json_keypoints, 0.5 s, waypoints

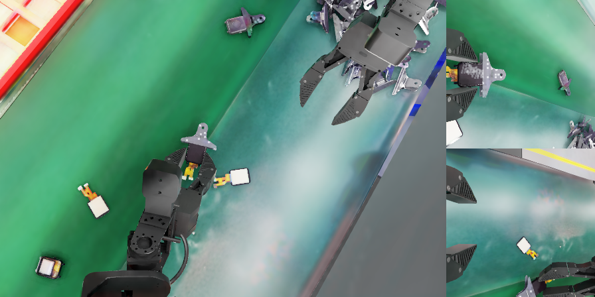R 317 -154 114, 0 57 -82, 100 0 0, 59. L 471 43 61, 24 -65 -72, -94 -33 -2, 37. Camera 366 102 707, 10 -16 -98, -84 -54 0
{"right": {"points": [316.5, -222.4, 212.3, 277.2, -153.7, 113.8, 356.3, -153.8, 113.9]}, "left": {"points": [441.7, 121.7, 147.2, 443.5, 33.8, 60.6, 497.6, 52.6, 61.6]}}

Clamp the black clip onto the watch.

{"right": {"points": [316.5, -222.4, 212.3, 276.9, -153.6, 113.8, 356.7, -153.8, 113.9]}, "left": {"points": [499.3, 147.3, 137.0, 520.5, 56.8, 57.6, 561.7, 78.4, 57.6]}}
